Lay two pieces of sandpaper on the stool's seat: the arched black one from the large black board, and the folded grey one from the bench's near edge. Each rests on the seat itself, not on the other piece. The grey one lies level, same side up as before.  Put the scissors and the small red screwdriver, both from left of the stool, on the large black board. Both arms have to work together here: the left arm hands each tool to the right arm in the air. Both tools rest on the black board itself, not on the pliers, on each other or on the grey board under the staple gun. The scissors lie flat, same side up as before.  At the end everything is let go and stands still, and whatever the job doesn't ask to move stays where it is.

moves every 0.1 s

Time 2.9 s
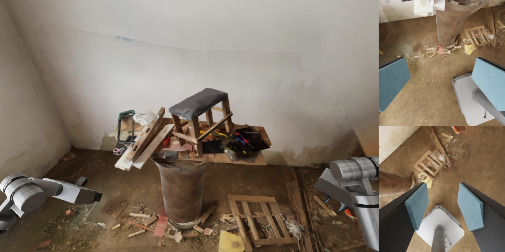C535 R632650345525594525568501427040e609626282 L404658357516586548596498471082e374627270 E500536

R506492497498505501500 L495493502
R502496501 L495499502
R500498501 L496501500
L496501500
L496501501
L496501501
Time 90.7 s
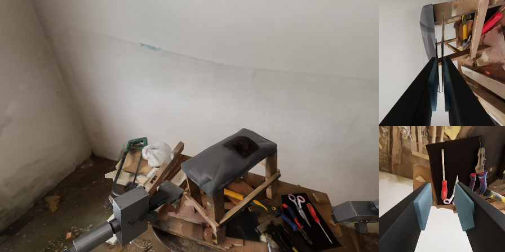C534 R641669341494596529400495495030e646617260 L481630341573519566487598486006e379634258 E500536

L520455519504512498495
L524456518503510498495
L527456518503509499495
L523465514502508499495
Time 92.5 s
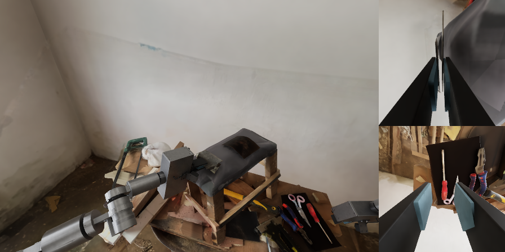C534 R641669341494596529400495496030e646617260 L515615362579521557482598489005e406624288 E500536

L534509504496499502495e543502494
L522504500e526500495
L508502500e509500498
hold
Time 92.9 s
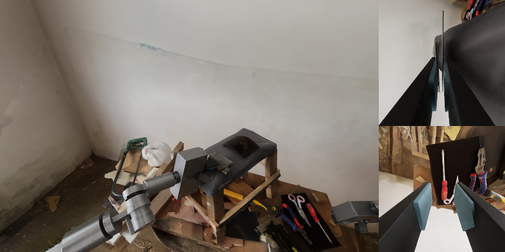C534 R641669341494596529400495496030e646617260 L522617362579524557481597485005e417624287 E500536

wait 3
L499501500
L500502500
L500503500
L500503500
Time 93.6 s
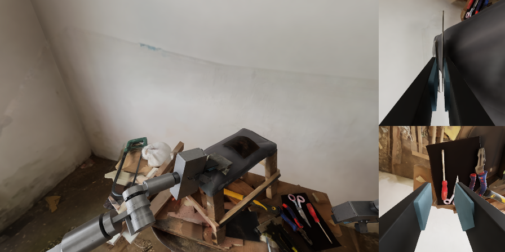C534 R641669341494596529400495496030e646617260 L522618362579524557481597485005e417624287 E500536

L500503500
L500504500
L500504500
L500500500
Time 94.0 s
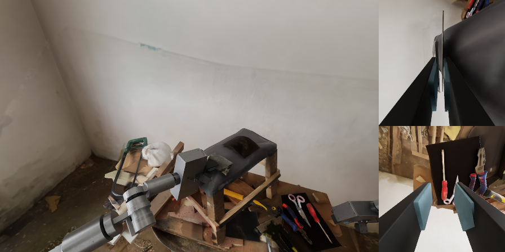C534 R641669341494596529400495495030e646617260 L522618362579523557482597486005e417624286 E500536

L500500500
hold
hold
L500501500500500500514
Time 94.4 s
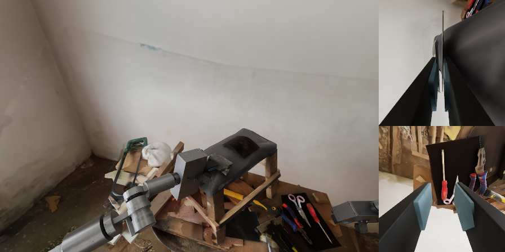C534 R641669341494596529400495496030e646617260 L522618362579523557482597486008e417624286 E500536

L500500500500500500511
hold
hold
hold
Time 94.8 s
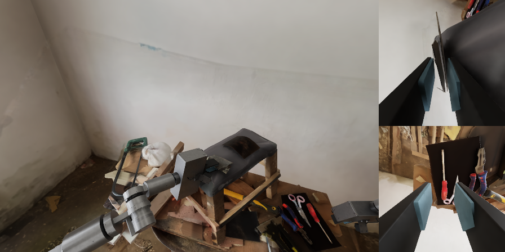C534 R641669341494596529400495496030e646617260 L522618363579523557482597486016e417624286 E500536

hold
L495499497
L490498493
L489497492
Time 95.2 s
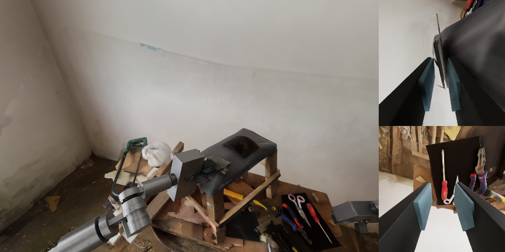C534 R641669341494596529400495496030e646617260 L519618361579523557482597486016e414625285 E500536

L491497493
L483485490
L475472487e486503498
L473465487e488502499
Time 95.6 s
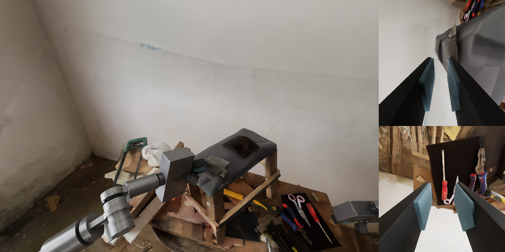C534 R641669341494596529400495496030e646617260 L511610356579524557481597485016e409626285 E500536

L473465487
L478474490
L483479492
L491488496e500501499
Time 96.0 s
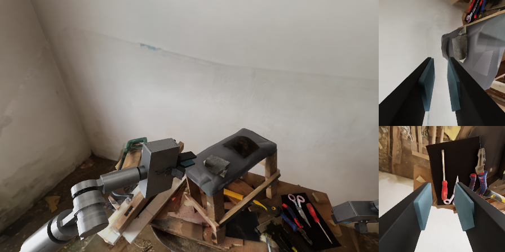C534 R641669341494596529400495495030e646617260 L502600352579524557481597486016e404625287 E500536

L498496499e505503497
hold
hold
hold
L498505503499499500500e499501499
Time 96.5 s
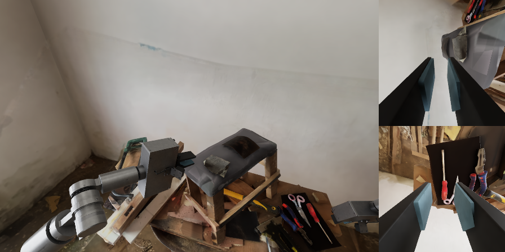C534 R641669341494596529400495495030e646617260 L502600352579524557481597485016e405626286 E500536

L489519512495497502500e495502498
L476537522489494504500e491502497
L463552529484492504500e486503495
L450565532480489504500e482504493
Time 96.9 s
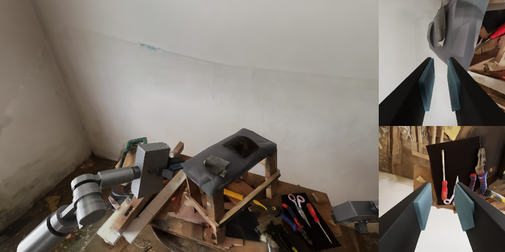C534 R641669341494596529400495495030e646617260 L490617362572539558479591465016e400627284 E500536

L437573531476487503500e480503491
L427578525473485501500e478503490
L417579518471483498500e476503488
L414573508471481495500e475502487
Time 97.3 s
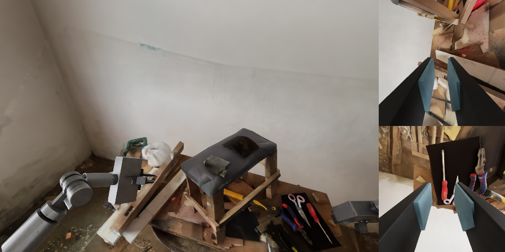C534 R641669341494596529400495495030e646617260 L457651371560562551492568427016e391628279 E500536

L413565499471480491500e475501486
L416554492473480488500e477501485
L419542489477478485500e478500484
L430532485480479483500e479500484
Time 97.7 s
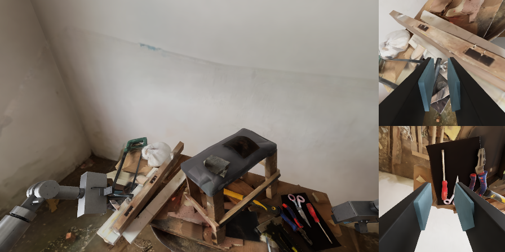C534 R641669341494596529400495495030e646617260 L423673367559568543529532410016e381628273 E500536

L437521485484480483500e482499485
L444512488488480483500e484499486
L453506490491483484500e486499488
L463501493495487487500e490499491
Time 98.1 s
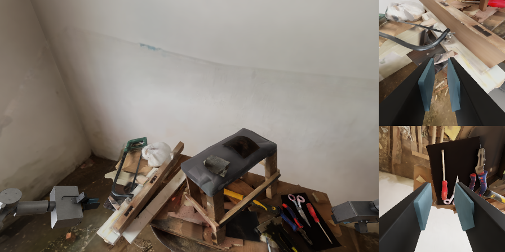C534 R641669341494596529400495495030e646617260 L402678362563561547555508417016e374627268 E500536

L473499495497490490500e493500492
L485499497498494495500e496500495
L494500499e499501498
hold
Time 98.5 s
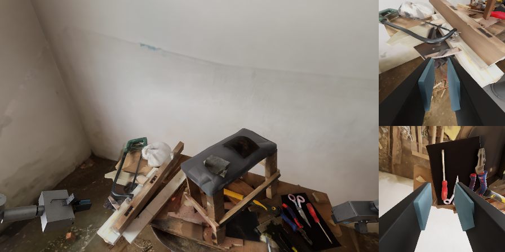C534 R641669341494596529400495495030e646617260 L395678361564557552563500422016e373627266 E500536

hold
hold
hold
L503504503501498497492
L507509505502497495492
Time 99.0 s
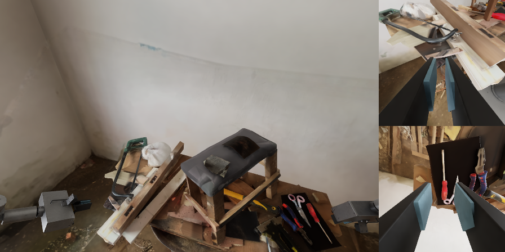C534 R641669341494596529400495495030e646617260 L395679361564555553565499424009e373627266 E500536

L506509504502497497500
L506508504502497497500
L507509505502497495500
L507510505501497495500
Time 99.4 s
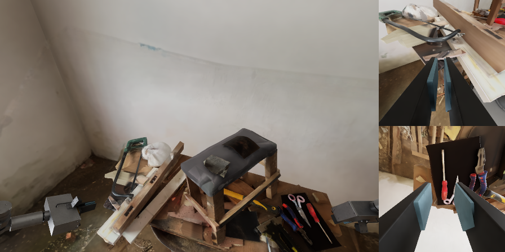C534 R641669341494596529400495495030e646617260 L398683363565549558568497427006e376628267 E500536

L507510505501497496500
L507509505502497496500
L506507504502498496500
L505507504501498497500
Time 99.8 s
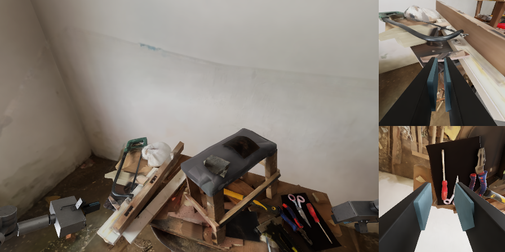C534 R641669341494596529400495495030e646617260 L400687365565544561570494429006e379628269 E500536

L504506504501498498500
L504505503501498497500
L504505503501498497500
L503505503501498498500
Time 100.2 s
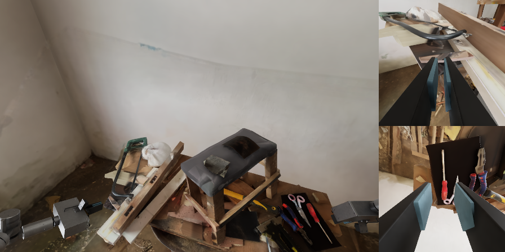C534 R641669341494596529400495495030e646617260 L402689366565541564572493431006e380627272 E500536

L503504502501499498500
L503504502501499498500
L502503502
L502502502500499499500
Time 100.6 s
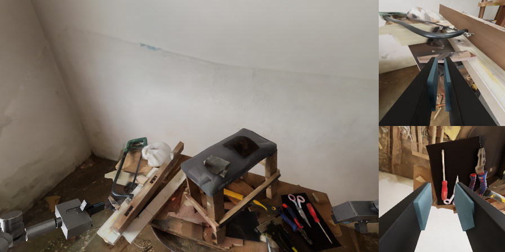C534 R641669341494596529400495495030e646617260 L403690367565539565573492432006e380626274 E500536

L502502502
L502503501501499499500
L501503501
L501502502500499499500
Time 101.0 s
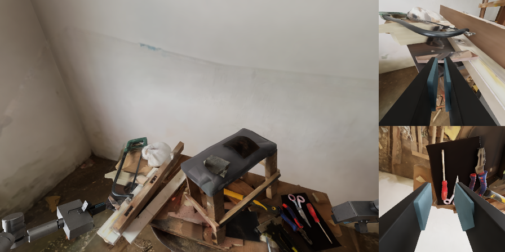C534 R641669341494596529400495495030e646617260 L404692368565537567574491433006e380625276 E500536

L501501502
L502502501501499499500
L502502501
L501502501500500499500e495489513
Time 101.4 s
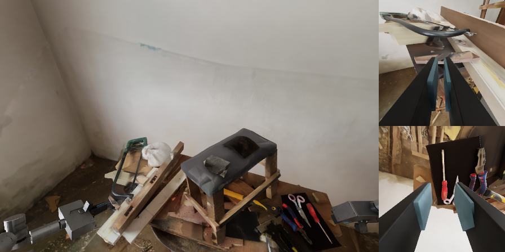C534 R641669341494596529400495495030e646617260 L405693368564536568575491434006e380624279 E500536

L501502502500500499500e494488514
L501502502500499498500
L501502502
L501503501501499499500
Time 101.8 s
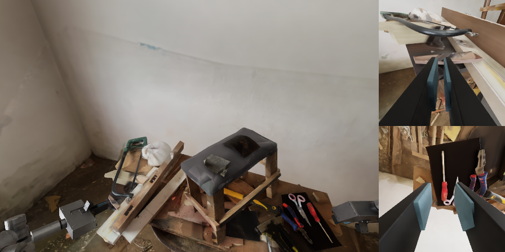C535 R642669338494596528400495496030e646617257 L407692368565534569575489435006e380621281 E500536

L501502501
hold
hold
hold
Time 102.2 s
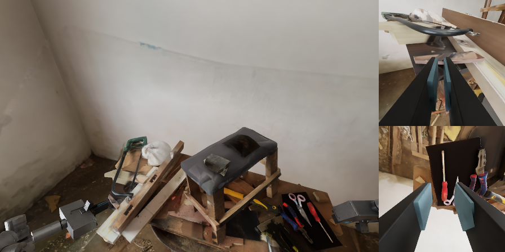C535 R642668338494596528400495496030e646617258 L407692369564533569575490435006e380621282 E500536

hold
L501500500
L502500501
L502501501
L503501501
L503501501
L502501501
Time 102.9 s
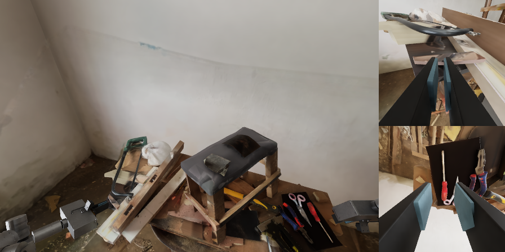C535 R642668338494596528400495496030e646617258 L407692369564533569575490435006e380621282 E500536

L502500501
L502500501
L503501501
L503501501
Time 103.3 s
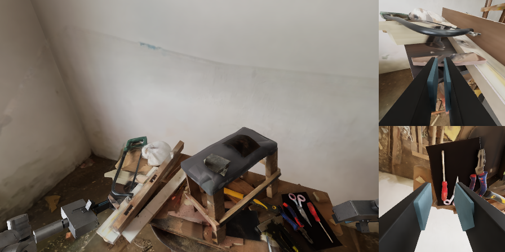C535 R642668338494596528400495496030e646617258 L408692369564533569575490435006e380621282 E500536

L503501501
L503501501
L503501501
L502501501
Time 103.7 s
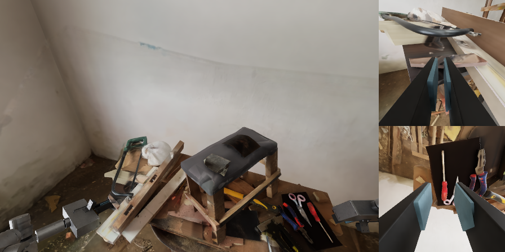C535 R642668338494596528400495496030e646617258 L409693370564533569575490435006e381621282 E500536

L502501501
L502501501
L503501501
L503501501
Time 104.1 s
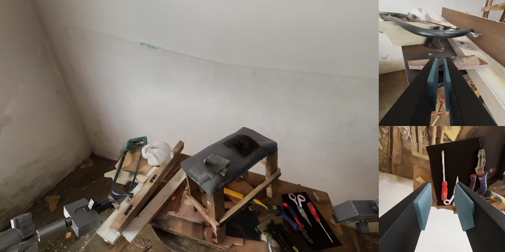C535 R642668338494596528400495496030e646617258 L410693371564533569575490435006e381621283 E500536

L503501501
L503501501500502500500
L503501501
L502501502
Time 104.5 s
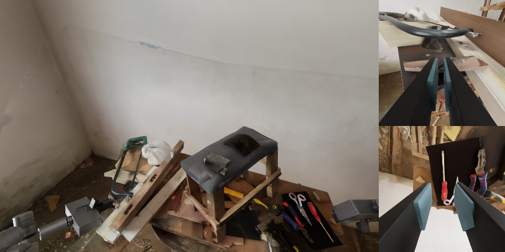C535 R642667338494596528400495496030e646617258 L412692371565533568574490434006e381620283 E500536

L503501501
L502501501
L502500500
L503500501500502500500
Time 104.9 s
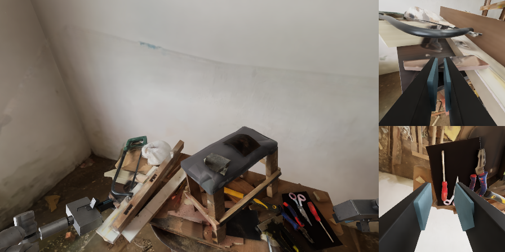C535 R642667338494596528400495496030e646617258 L412692371565534568574490434006e381620284 E500536

L503500501
L502500502
L503500501500501500500
L503500501
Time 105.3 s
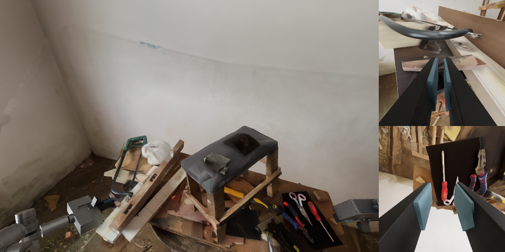C535 R643668340494596528400495496030e648618259 L414692373566534567573490432006e382621286 E500536

L503500501500502500500
L503500501
L501501502
L502501501500501500500
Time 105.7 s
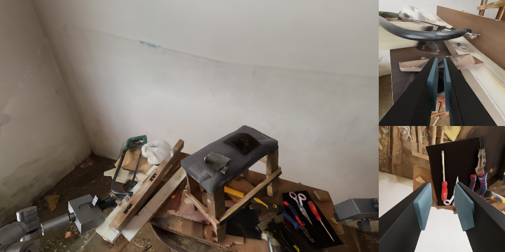C535 R643667340494596528400495496030e648618260 L416692373568534565572490431006e382620287 E500536

L503500500500502499500
L503500501
L503500502500502500500
L503500502
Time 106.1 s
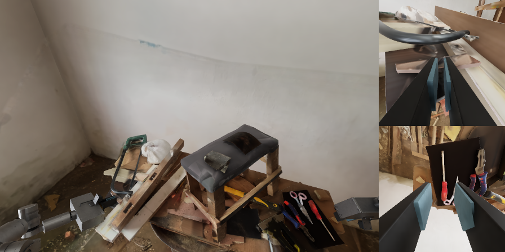C535 R643666340494596528400495496030e648617260 L417690374569533564570490429006e382620287 E500536

L502501502
L502500501500502500500
L503500501
L502501501
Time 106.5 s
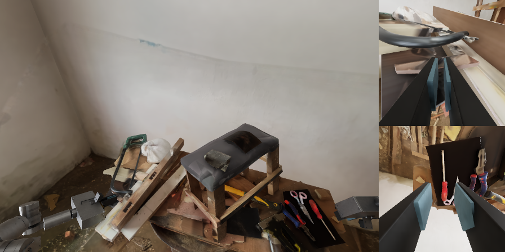C535 R642664336494596528400495497030e647617256 L418688373571533562568490427006e381618287 E500536

L502500500
L503500501500502500500
L503500501
L503501501
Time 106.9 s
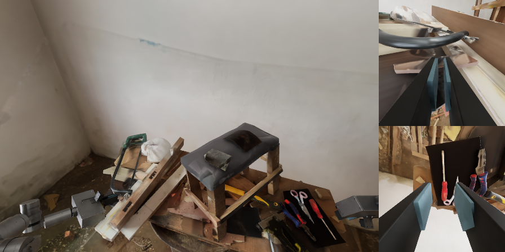C535 R642663336494596528400495497030e647616257 L419687373572533561567490426006e381618288 E500536

L503500501500501500500
L503499502
L502500501500502500500
L502500501
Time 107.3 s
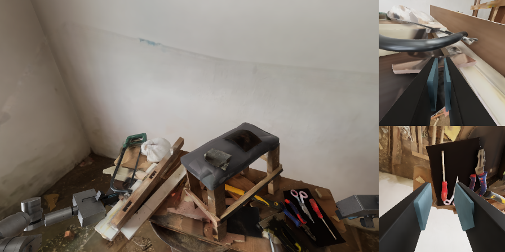C534 R643660339494596528400495496030e649614260 L421684375573534560566490425006e382615290 E500536

L502501502500501500500
L503500501500502500500
L503500501
L502501502
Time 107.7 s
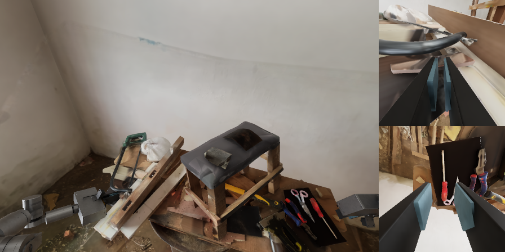C534 R643659339494596528400495496030e649613260 L422682376574534558564490424006e382614291 E500536

hold
L502500500500502499500
L503500501
L502501502
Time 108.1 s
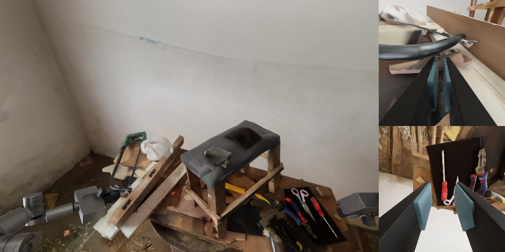C535 R642658338494596528400495496030e648614260 L421682374575533558564490424006e381614289 E500536

L502500501500501500500
hold
hold
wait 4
L495499497500499500500
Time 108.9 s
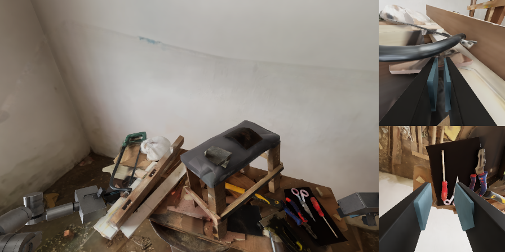C535 R642657338494596529400495496030e648613260 L421682374575533557563490423006e381614289 E500536

L490498494501498501500
L488497493501498501500
L489497494501498500500
L489498494502496501500
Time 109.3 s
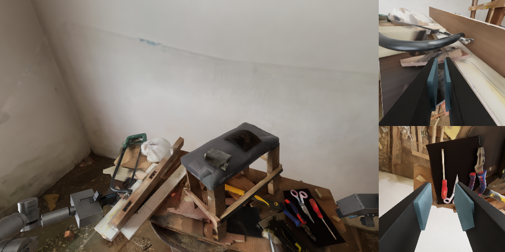C534 R643658339494595529400495497030e649613260 L418683374573533560565491425006e381616287 E500536

L489498494502494501500
L489498494502494500500
R501504501 L491502490502496500500e501518472
R500504501 L492501493501496500500
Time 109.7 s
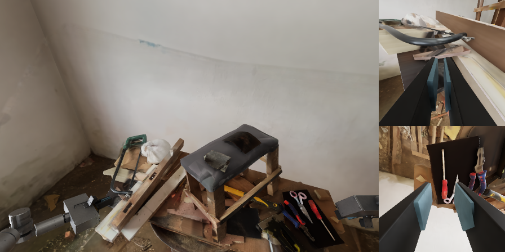C535 R642663336494596529400495497030e647616257 L412687370568531566571494430006e380627274 E500536

R500503500 L493501495501497500500
L494500496502497500500
L493500497502496500500
L494501496501497500500
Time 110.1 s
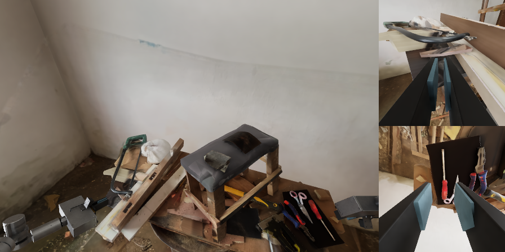C535 R642664336494595529400495497030e647616256 L410687369565530570574496433006e381630269 E500536

L495500497501497500500
L496500497502497500500
L496500497501497500500
L496500498501498500500
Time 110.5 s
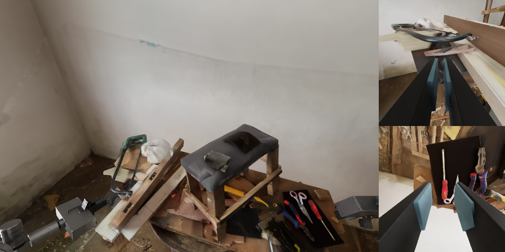C535 R642664336494595529400495497030e647616256 L407686368561528574577497437006e382632265 E500536

L497500498501498500500
L496499498
L497499498501498500500
L497500499
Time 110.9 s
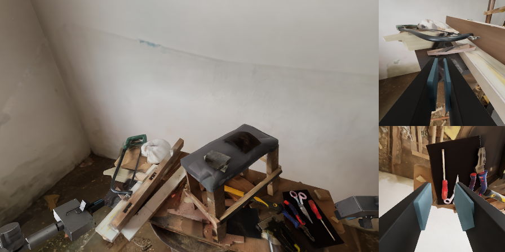C535 R642664336494595529400495497030e647616256 L406686367559527576579498439006e382633263 E500536

L498500498500499500500
L498499499501498500500
L498500499
L498500498500499500500
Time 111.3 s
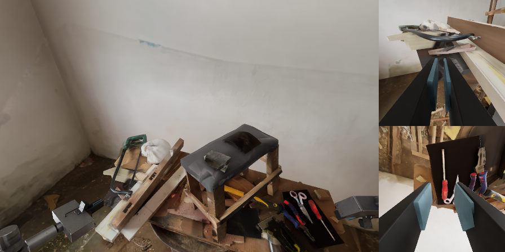C535 R642664336494595529400495497030e647616256 L405686367558526577580498441006e383634261 E500536

L497499499501498501500
L498500499
L498500498
L497499499501499500500
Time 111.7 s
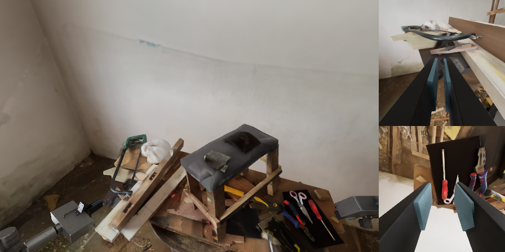C535 R642664336494595529400495497030e647616256 L404686366556526579582499442006e383634260 E500536

L498500499501498500500
hold
hold
hold
